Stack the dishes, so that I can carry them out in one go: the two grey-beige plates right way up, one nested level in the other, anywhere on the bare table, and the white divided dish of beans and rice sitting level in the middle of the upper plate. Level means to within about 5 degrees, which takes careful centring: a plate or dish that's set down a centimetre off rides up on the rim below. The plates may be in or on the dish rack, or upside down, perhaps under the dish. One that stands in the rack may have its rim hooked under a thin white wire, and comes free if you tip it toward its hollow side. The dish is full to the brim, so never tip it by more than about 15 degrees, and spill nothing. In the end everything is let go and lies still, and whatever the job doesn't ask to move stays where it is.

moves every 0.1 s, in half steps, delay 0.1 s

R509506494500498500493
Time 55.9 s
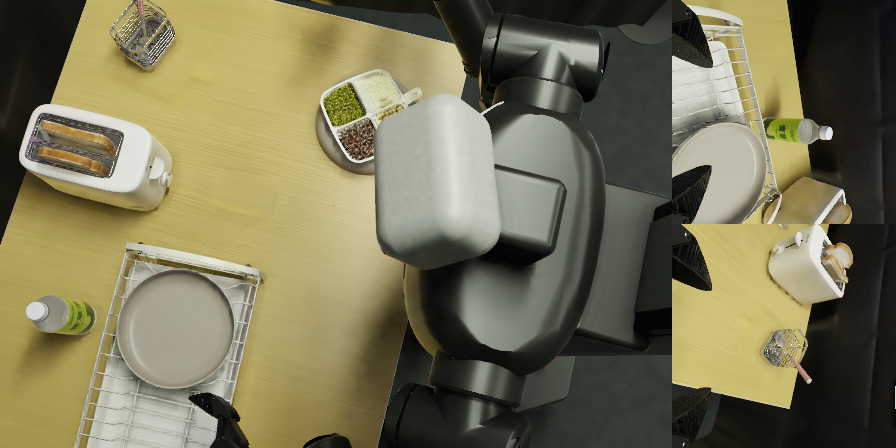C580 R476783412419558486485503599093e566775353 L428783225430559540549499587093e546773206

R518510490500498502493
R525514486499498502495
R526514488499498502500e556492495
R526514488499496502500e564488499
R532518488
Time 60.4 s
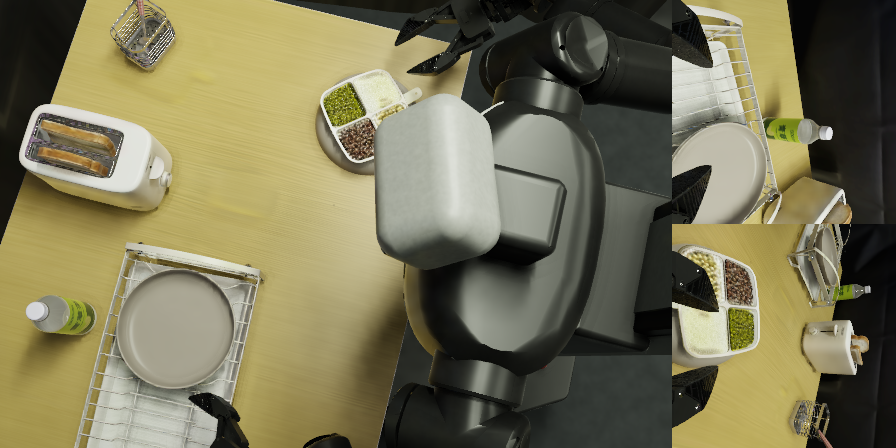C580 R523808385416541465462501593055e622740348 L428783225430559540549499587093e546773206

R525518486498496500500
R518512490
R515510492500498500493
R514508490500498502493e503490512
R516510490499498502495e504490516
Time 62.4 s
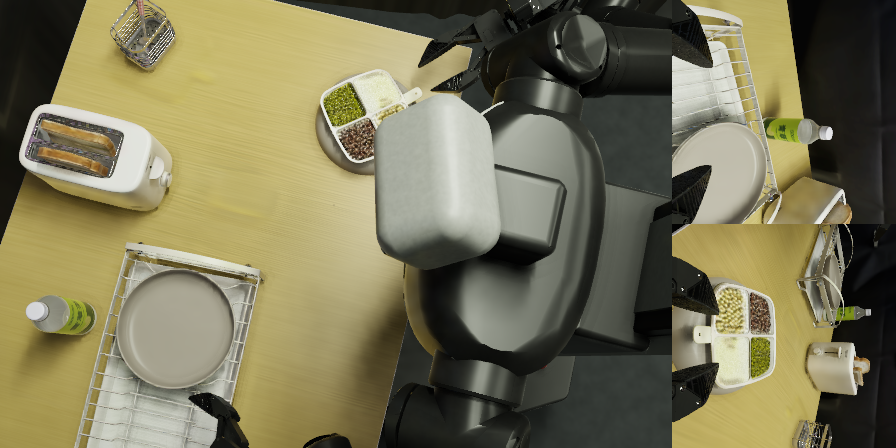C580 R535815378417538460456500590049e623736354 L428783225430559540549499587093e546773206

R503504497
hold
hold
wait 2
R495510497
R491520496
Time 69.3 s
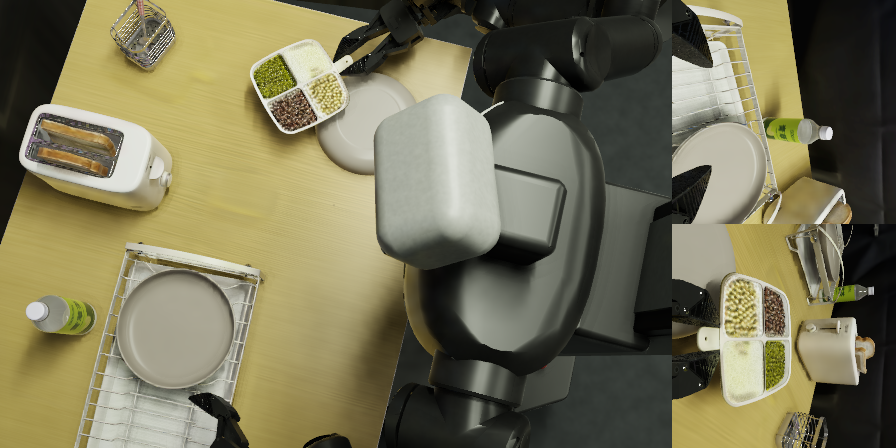C580 R493822386418537455452501588022e602753371 L428783225430559540549499587093e546773206

R471506509
R479504507
R481506507
R477510507500498498490
R473510508
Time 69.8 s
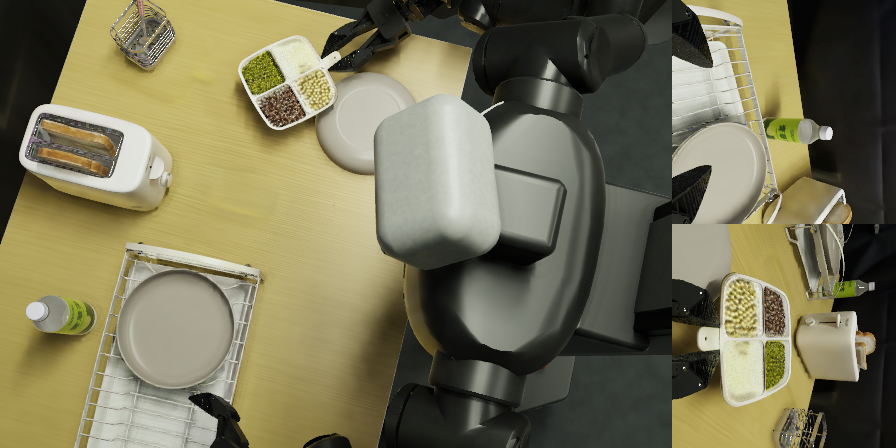C580 R487823389419536455451500587022e597756373 L428783225430559540549499587093e546773206

R471508509
R473510508500498500490
R482506504
R483508506
R479512507
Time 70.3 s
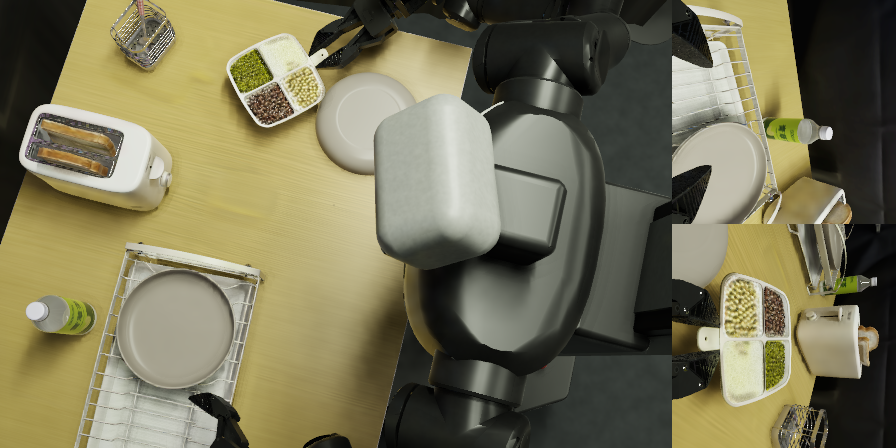C580 R482825391419536454450500587022e591759375 L428783225430559540549499587093e546773206

R473512508500496500490
R471510509
R472512511
R475512508
R477512506
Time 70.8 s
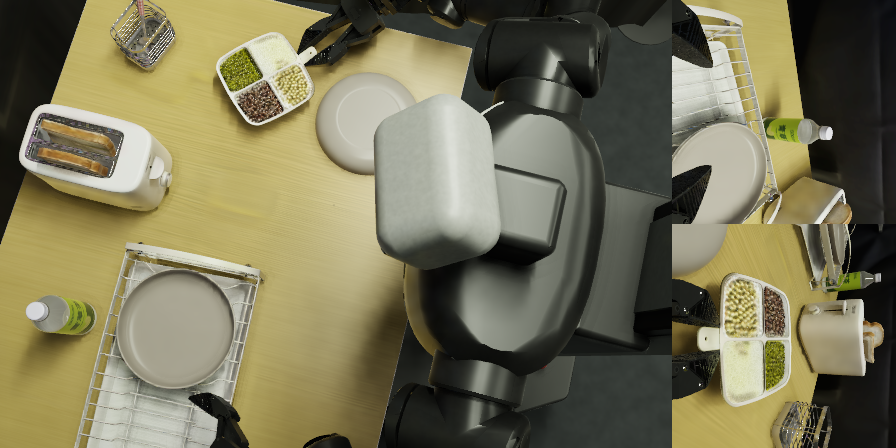C580 R476828393420537453449500586022e583761377 L428783225430559540549499587093e546773206

R479510505
R480510503
R482510504e468512495
R484508502e470512497
R483506506498498500490
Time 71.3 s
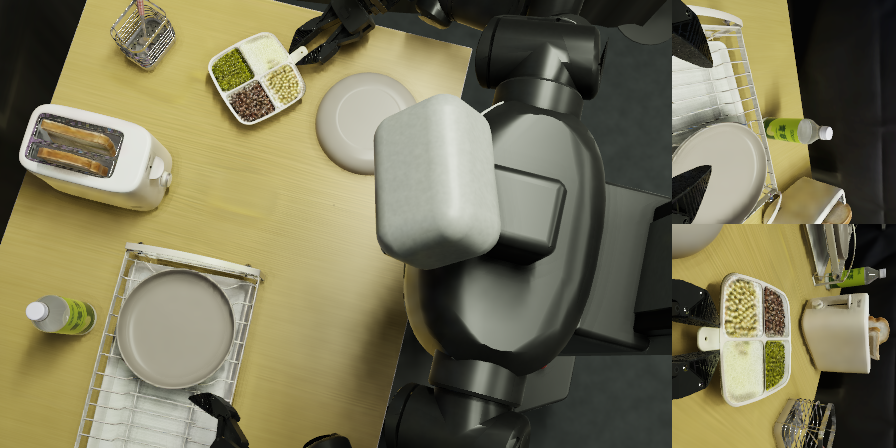C580 R471831395420537452449500586022e577764377 L428783225430559540549499587093e546773206

R488502503
R490506500
R494508501
R494510499
R494510499
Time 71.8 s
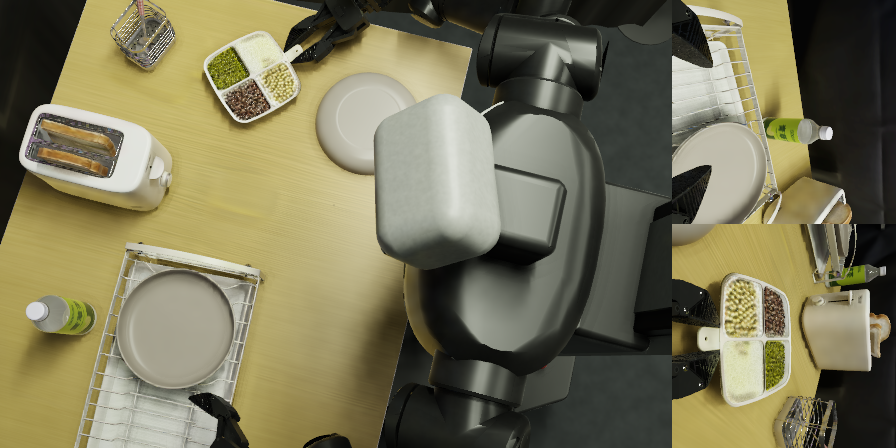C580 R469832396421537452448500585022e572765378 L428783225430559540549499587093e546773206

R493510497
R492508500
R491508498
R493508497
R493508497
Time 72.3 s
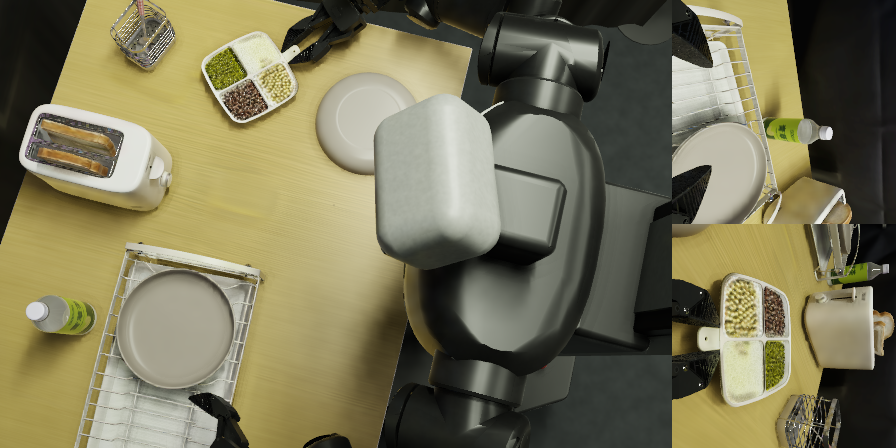C580 R468834397421537452448500585022e569765378 L428783225430559540549499587093e546773206

R496506499
R496506499
R497510497
R499512494
R499508496
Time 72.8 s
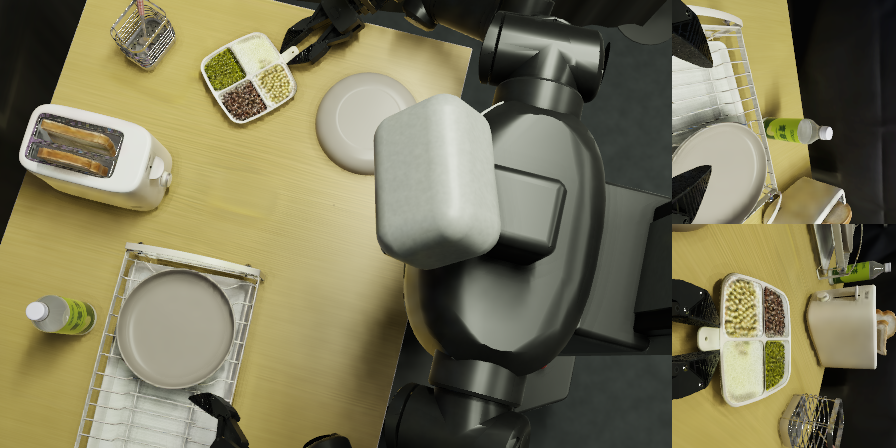C580 R467836397421536452448500585022e566766378 L428783225430559540549499587093e546773206

R499502496500500500518
R497498497500500500518
R499500496500500500516
R501504498500500498507
R503506497
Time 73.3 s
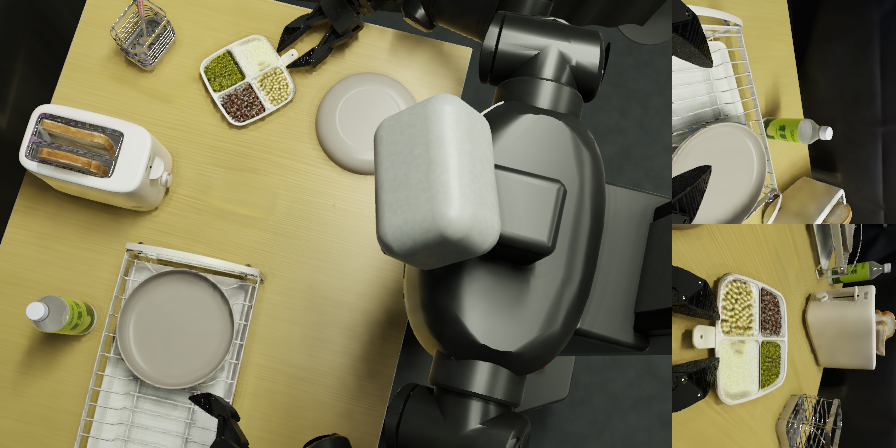C580 R466836397420536452448500585038e565766378 L428783225430559540549499587093e546773206

R504506499
R504506499
R502504500
hold
hold
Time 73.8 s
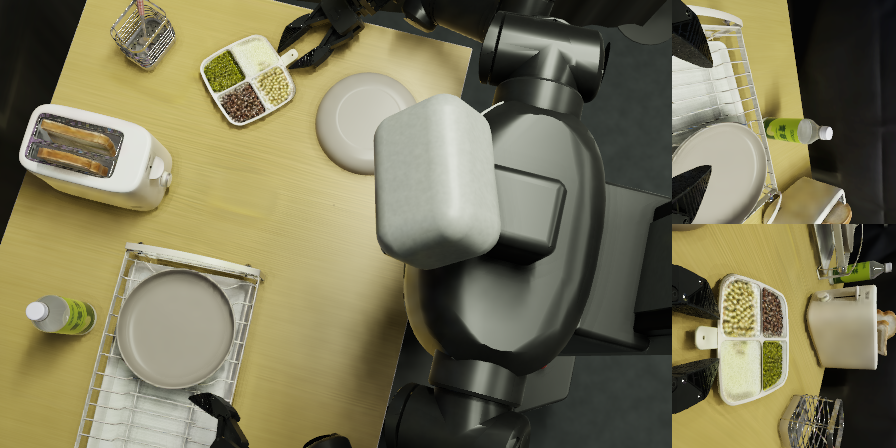C580 R467836396420537452448500585039e566766378 L428783225430559540549499587093e546773206

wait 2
R504490501
R507478503
R510470508
R512472507
R512472507
R510476498501510496500
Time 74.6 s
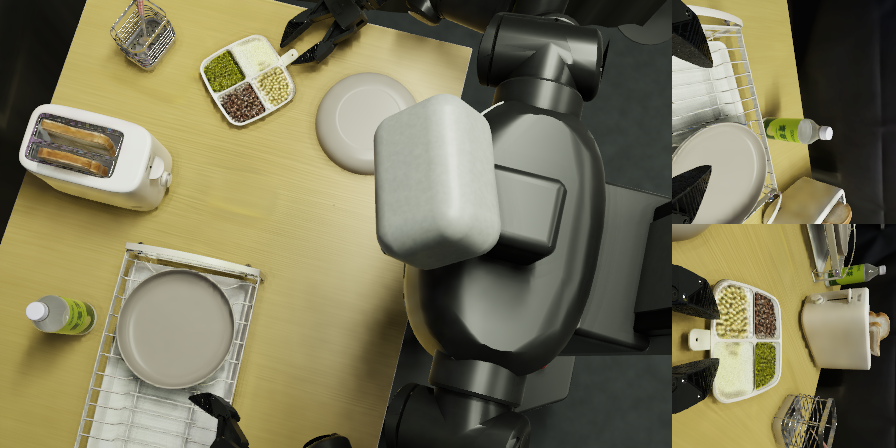C580 R469831397421537451448501585040e573764378 L428783225430559540549499587093e546773206

R510478489502518491500
R514484482503512493500
R510490479502514491500
R505496476501522487500
R505494470502518489500
